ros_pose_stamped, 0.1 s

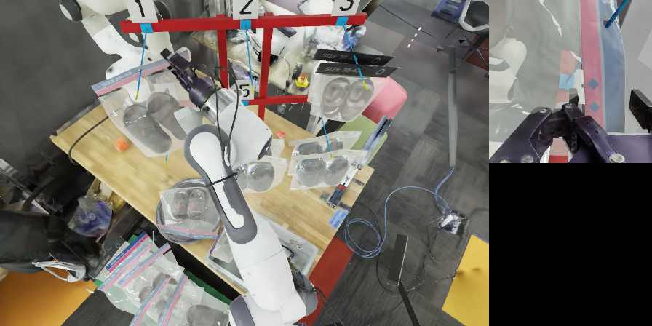R 847 189 878, 81 56 16, -26 11 96, 56. Camera 190 140 1439, 49 -12 -86, -22 -98 1
pose: {position: {x: 0.8469, y: 0.1889, z: 0.8784}, orientation: {x: 0.232, y: 0.607, z: 0.627, w: 0.430}}
gripper: {position: 0.0559}

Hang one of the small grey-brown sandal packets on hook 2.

pose: {position: {x: 0.8443, y: 0.1891, z: 0.8775}, orientation: {x: 0.232, y: 0.607, z: 0.627, w: 0.430}}
gripper: {position: 0.0552}
